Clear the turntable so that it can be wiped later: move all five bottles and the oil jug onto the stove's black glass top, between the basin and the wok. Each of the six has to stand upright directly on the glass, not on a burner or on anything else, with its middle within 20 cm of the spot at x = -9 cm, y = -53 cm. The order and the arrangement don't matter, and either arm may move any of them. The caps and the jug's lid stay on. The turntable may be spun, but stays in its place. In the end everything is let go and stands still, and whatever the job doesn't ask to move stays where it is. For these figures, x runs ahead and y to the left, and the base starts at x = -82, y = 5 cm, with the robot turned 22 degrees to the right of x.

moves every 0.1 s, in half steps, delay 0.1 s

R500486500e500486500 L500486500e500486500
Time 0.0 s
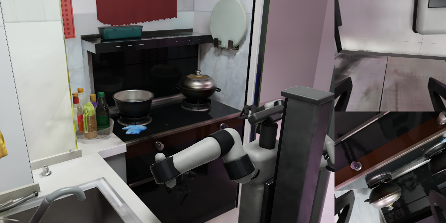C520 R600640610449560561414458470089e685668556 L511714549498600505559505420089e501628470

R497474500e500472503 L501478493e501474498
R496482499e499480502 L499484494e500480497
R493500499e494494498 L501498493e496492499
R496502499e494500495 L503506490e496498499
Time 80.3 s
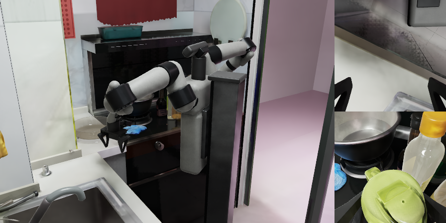C520 R514634692425541551556500583059e597553631 L442657561497600503587504450089e465571486

R504548495
R503522496
R506514499
R508508498501502497522
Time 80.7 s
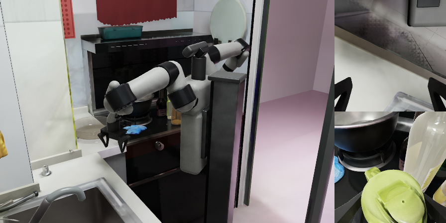C520 R514641691424542550556501583059e592555638 L442657561497600503587504450089e465571486

R508506498501502497522
R508506498499500498520
R508510498
R507508496
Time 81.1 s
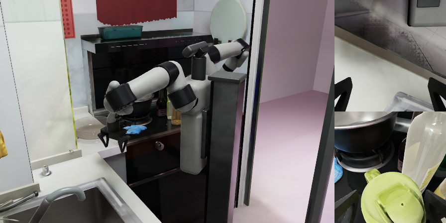C520 R514641692425542551556500583080e592555638 L442657561497600503587504450089e465571486

R504504498
R504504498
R504504498
hold
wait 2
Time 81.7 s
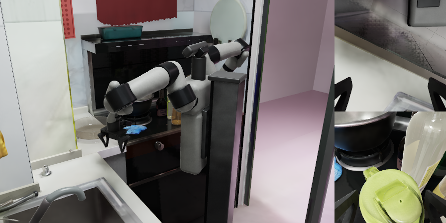C520 R514642692425542551557500582080e592555637 L442657561497600503587504450089e465571486

R513492491
R526486481
R546470471
R553456463
R555446466
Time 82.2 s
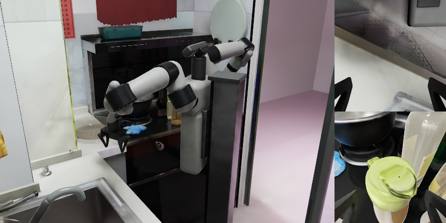C520 R522638686425543550556500583080e598552627 L442657561497600503587504450089e465571486

R550442471
R538448477e522472414
R529456487e510476434
R516480492
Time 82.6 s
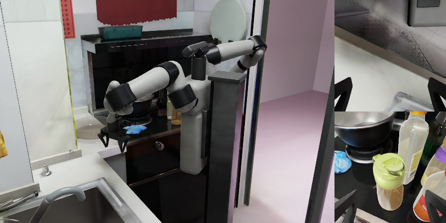C520 R530629682425542551557500582080e604548612 L442657561497600503587504450089e465571486

R504492495
hold
R495498496
R495498496
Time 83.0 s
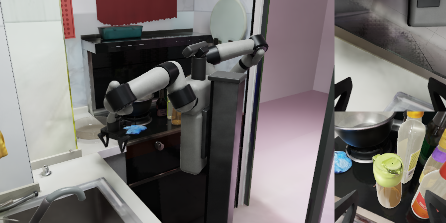C520 R531628681425542552557500582080e605547608 L442657561497600503587504450089e465571486

hold
hold
hold
hold
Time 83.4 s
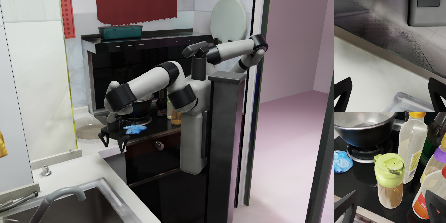C520 R531628680425542551557500582080e605547608 L442657561497600503587504450089e465571486

hold
hold
hold
hold
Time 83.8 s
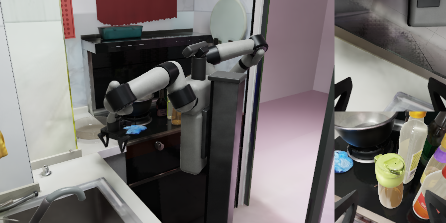C520 R531628680425542551556500583080e605547608 L442657561497600503587504450089e465571486

hold
hold
hold
hold
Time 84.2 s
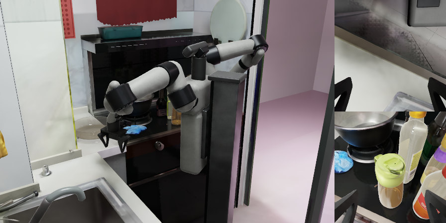C520 R531628680425542551556500583080e605547608 L442657561497600503587504450089e465571486

done
